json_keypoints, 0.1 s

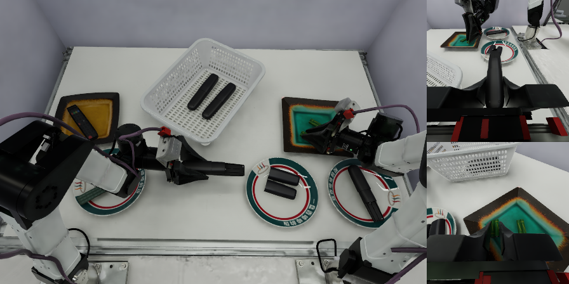R 383 -293 40, 60 76 -25, 76 -64 -8, 19. L 252 20 90, -9 -99 -6, -100 9 1, 35. Camera 1 5 707, 47 -1 -88, -2 -100 1
{"right": {"points": [310.5, -383.7, 70.4, 368.3, -280.8, 41.4, 397.7, -305.4, 38.3]}, "left": {"points": [262.4, 139.3, 96.4, 224.5, 22.3, 90.1, 279.5, 17.6, 89.5]}}

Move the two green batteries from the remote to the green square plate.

{"right": {"points": [322.2, -390.7, 73.1, 388.4, -293.5, 46.4, 407.4, -309.6, 46.5]}, "left": {"points": [262.4, 139.3, 96.3, 242.0, 20.8, 89.8, 261.9, 19.1, 89.6]}}
